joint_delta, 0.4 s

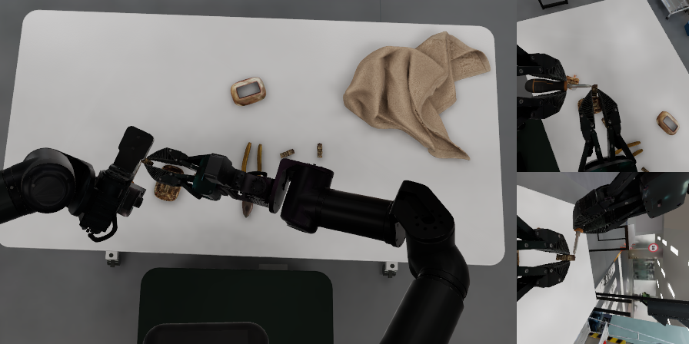R joints -68 -33 107 -95 -62 -14 0, 423 164 157, 27 93 -23, 96 -28 -3, 11. L joints -108 59 -113 -125 146 44 70, 370 204 181, 27 8 -96, -40 -90 -19, 18. Camera 180 -61 1291, 20 0 -98, 2 -100 0

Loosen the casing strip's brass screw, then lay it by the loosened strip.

R500501500501500498504489 L501536511520483529424482
